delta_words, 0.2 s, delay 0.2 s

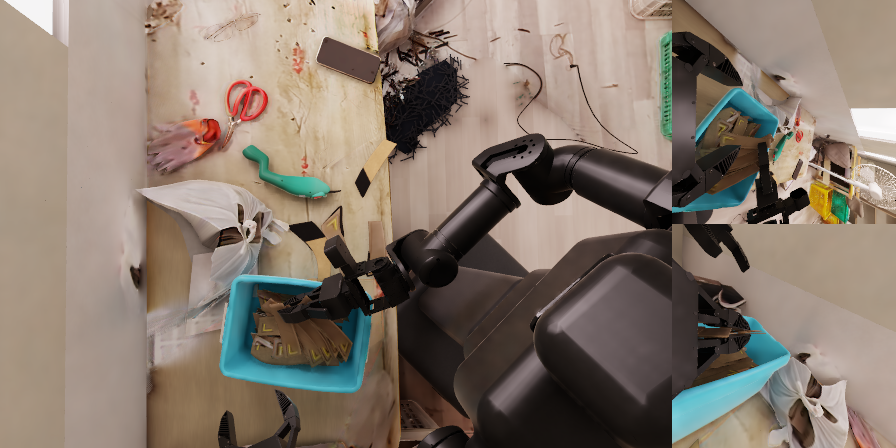R -108 985 -142, -90 30 -32, 9 84 54, 5. L -161 897 -284, -32 59 74, 92 0 40, 94. Camera 1190, 0 100 4, 100 0 0

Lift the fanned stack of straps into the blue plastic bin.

R right 4 down 11 near 8 tipaway 4 tipleft 1 close 5
